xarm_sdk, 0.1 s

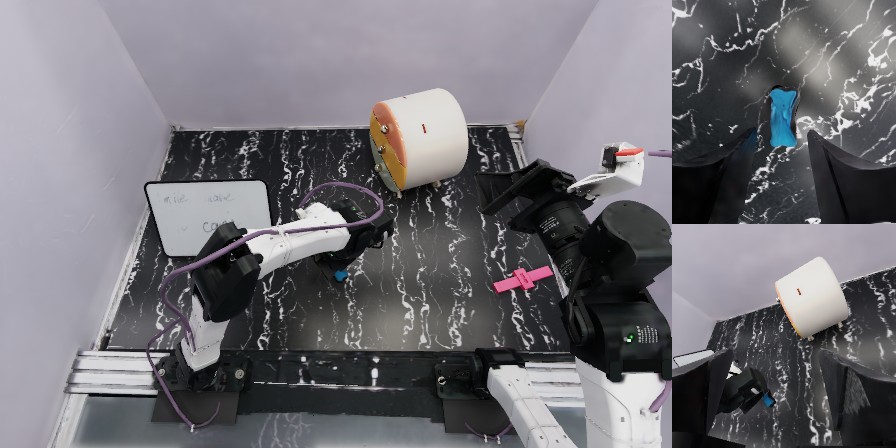R 236 -250 419, 98 16 -10, 9 -88 -46, 87. L 259 26 65, 36 34 -87, 70 -72 0, 53. Camera -101 -6 865, 50 3 -87, 3 -100 -2
right.set_servo_cartesian([236.2, -250.1, 418.8, -101.9, -61.8, -70.5])
right.set_gripper_position(850)
left.set_servo_cartesian([258.6, 26.5, 64.6, 180.0, -29.7, 44.1])
left.set_gripper_position(512)

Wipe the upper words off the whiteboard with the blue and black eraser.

right.set_servo_cartesian([236.1, -250.0, 418.9, -101.7, -61.8, -70.6])
left.set_servo_cartesian([257.8, 26.2, 51.2, 180.5, -29.8, 44.4])
left.set_gripper_position(522)
